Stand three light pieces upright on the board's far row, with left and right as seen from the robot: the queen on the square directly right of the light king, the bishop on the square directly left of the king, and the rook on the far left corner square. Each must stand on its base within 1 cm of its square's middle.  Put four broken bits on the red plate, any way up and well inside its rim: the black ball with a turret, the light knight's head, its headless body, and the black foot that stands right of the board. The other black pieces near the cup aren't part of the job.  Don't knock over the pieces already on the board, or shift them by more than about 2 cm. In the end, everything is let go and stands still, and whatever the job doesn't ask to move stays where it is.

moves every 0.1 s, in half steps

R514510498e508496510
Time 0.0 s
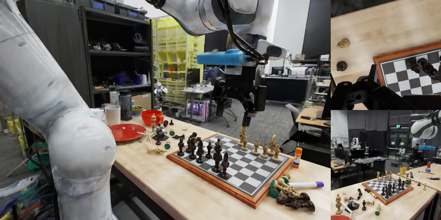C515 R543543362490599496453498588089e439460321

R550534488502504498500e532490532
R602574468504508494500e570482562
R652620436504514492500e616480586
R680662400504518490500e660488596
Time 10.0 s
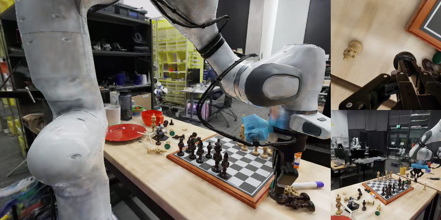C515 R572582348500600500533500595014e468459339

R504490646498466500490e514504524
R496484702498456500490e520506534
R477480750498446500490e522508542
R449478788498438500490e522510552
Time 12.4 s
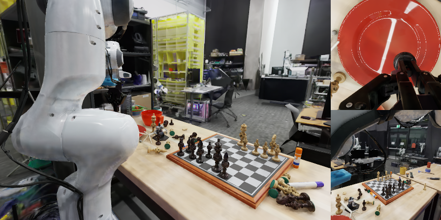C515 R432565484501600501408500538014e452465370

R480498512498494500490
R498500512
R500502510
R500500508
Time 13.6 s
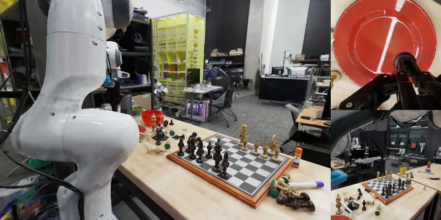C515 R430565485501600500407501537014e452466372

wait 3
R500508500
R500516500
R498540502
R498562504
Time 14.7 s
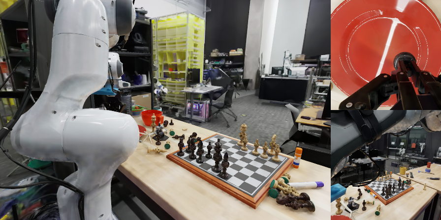C515 R430579486500600497407501535014e452469378

R498588508506500500490
R498580506506500500490
R498566504506502500490
R500554504506502498490
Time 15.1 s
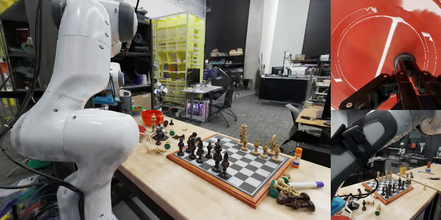C515 R430591487500600497406501535014e452472383

R500538502506502498490
R498526502506504498490
R498514502508504500490
R498508502508504500490
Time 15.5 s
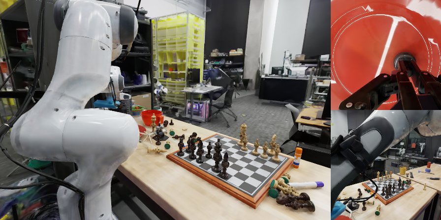C515 R430594487500600497406501534014e452474385

R500506500506504500490
R500506498506504500490
R500506498506504498516
R500506498506504498516
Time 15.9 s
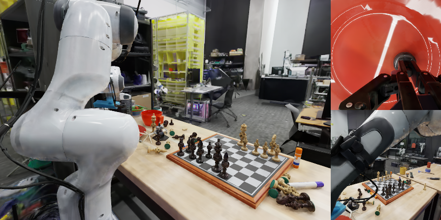C515 R429595488500600498406500534018e452474385

R500506496504504498516
R500502496504504500508
R502484496
R502466496
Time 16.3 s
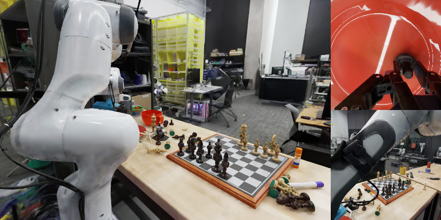C515 R429596488500600500406500535030e452474385

R516426498500492500516
R526396496500484500516
R546370494496470500514
R562356494494460500500
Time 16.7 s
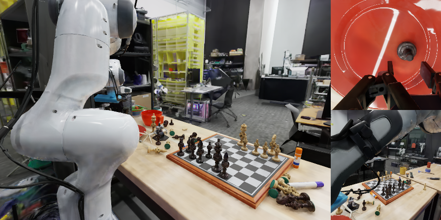C515 R434583489502600502404501529046e453470379

R568352498494452502500
R568354500494450504500
R562362500492448506500
R556368500492448506500
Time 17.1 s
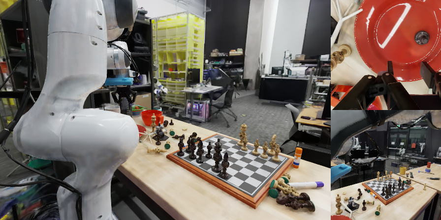C515 R446562489504600503400504507046e454466372

R540396500492458508500
R526420500492466508500
R508452500492476508500
R496476500494484508500
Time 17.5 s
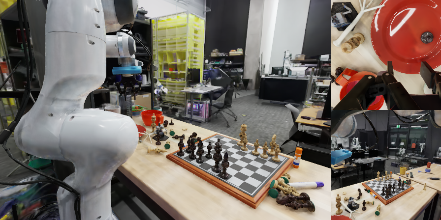C515 R451551489504600503400504494046e455464369

R490488500494488508500
R490492498494492508500
R490492498494492508500
R490492498494492508500
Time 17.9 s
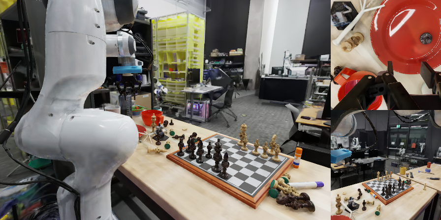C515 R451551489503600502400503492046e455464369

R492492502494494506500
R494494504496496504500
R496500506
R498504506
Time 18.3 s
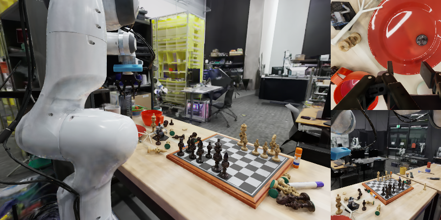C515 R450549489501600500401501489046e456465370

R500504504
hold
hold
hold
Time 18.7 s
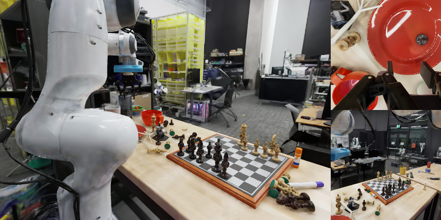C515 R450550490500600500401500489046e456465371

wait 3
R518510502e504500500
R566536510500494500500e514506512
R626570520500486500500e530516528
R678600524502480500500e544524540
R692614524504478500500e548530546
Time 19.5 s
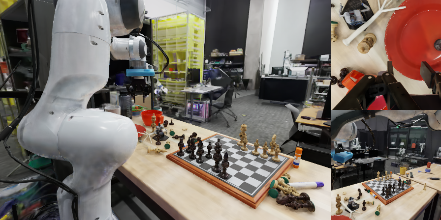C515 R467557491500600498402500483046e460467374

R656600516504482500500e540526538
R588566510504488500500e522516522
R528530508504492500500
R496506510506496498500
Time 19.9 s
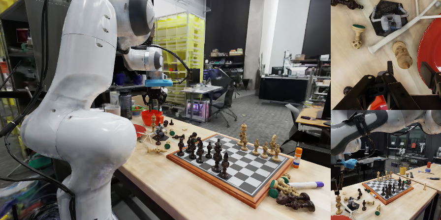C515 R483568491499600497403499477046e465470379

R490496510506498498500
R494496510506498498500
R498496508506498498500
R500498506
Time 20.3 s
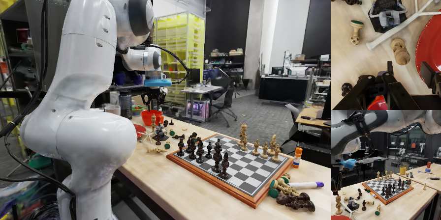C515 R482568493500600498403499476046e465470379

hold
R502500496
R502502494
R500502492
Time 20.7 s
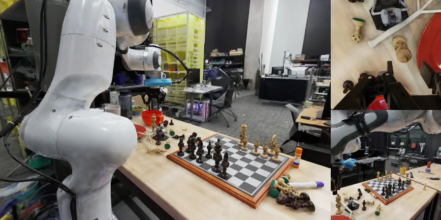C515 R483567493500600500403500476046e464470379

R500502494
R498502494
hold
hold
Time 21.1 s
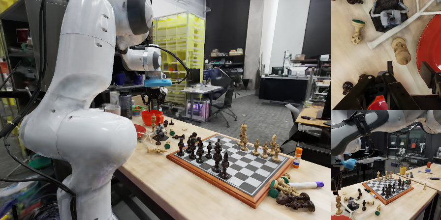C515 R483568493500600500403500476046e464470378

hold
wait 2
R500508502
R500518500
R500536500
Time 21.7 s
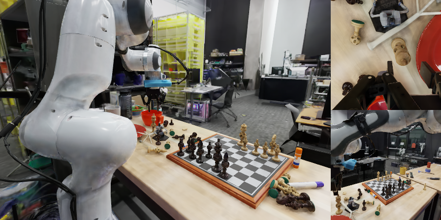C515 R482568492500600500403500476046e464470378

R498552500
R500560502
R500566504
R502562506
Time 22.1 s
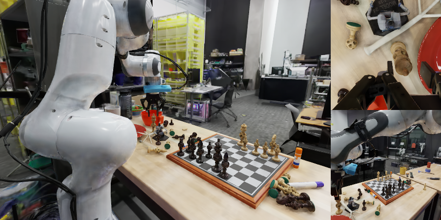C515 R482576491500600500403500476046e464470379

R502558508
R502544510
R502532510
R504520510
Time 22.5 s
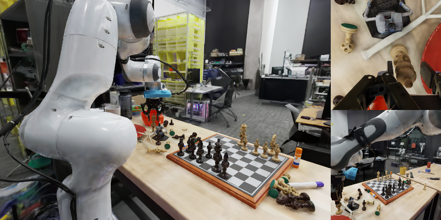C515 R482581491500600500403500476046e465472381

R504512510
R504508508
R502508508
R502510508500500498460
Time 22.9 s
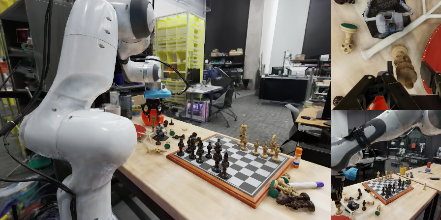C515 R482582491500600500403500476045e465472381

R502510508500500498460
R504510508500500498460
R504508506500502498466
R504500506500502498473
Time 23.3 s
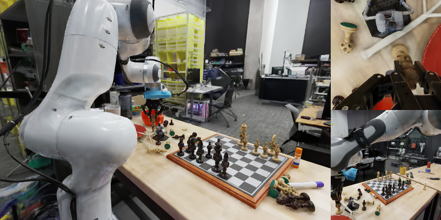C515 R482582492500600500403500476027e465472381

R504496506500502498473
R504472506500500498473
R504446506500498498490
R504410504498492498490
R502380498498484500490
